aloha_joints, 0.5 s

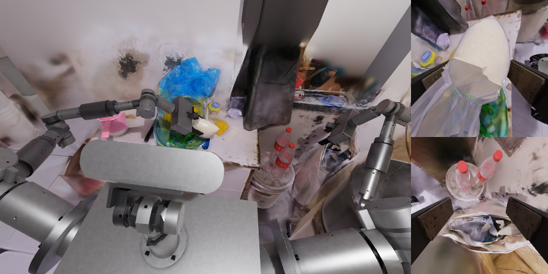R joints 126 -71 -52 -71 32 105 -78, 610 -578 308, 35 18 -92, 85 -47 24, 78. L joints 26 68 -40 -100 -60 58 6, 529 45 375, 33 -58 -75, -94 -16 -30, 75. Camera -116 -74 982, 68 10 -72, 14 -99 0
[0.453, 1.188, -0.703, -1.745, -1.049, 1.009, 0.108, 0.96, 2.202, -1.238, -0.902, -1.245, 0.565, 1.831, -1.356, 1.00]

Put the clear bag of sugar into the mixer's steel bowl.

[0.345, 1.351, -0.597, -1.707, -0.994, 0.890, -0.048, 0.72, 2.202, -1.238, -0.902, -1.245, 0.565, 1.831, -1.356, 1.00]
